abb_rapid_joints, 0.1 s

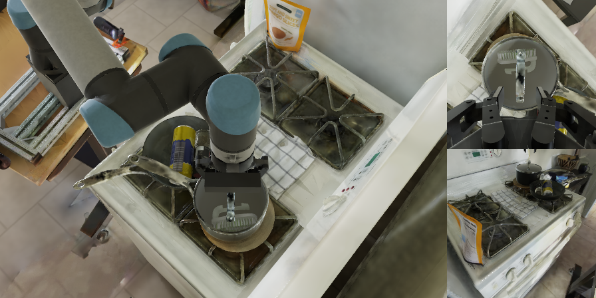R joints -193 -57 64 -96 -90 36, 730 -26 238, 0 0 -100, -75 -66 0, 44. Camera 938 -275 1009, -31 34 -89, 74 67 0
MoveAbsJ [-192.6,-57.4,63.5,-96.0,-90.0,36.0], vmax, fine, tool0;
g_MoveTo 44.2;

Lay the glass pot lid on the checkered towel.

MoveAbsJ [-192.7,-55.8,67.9,-101.9,-90.0,35.9], vmax, fine, tool0;
g_MoveTo 44.6;
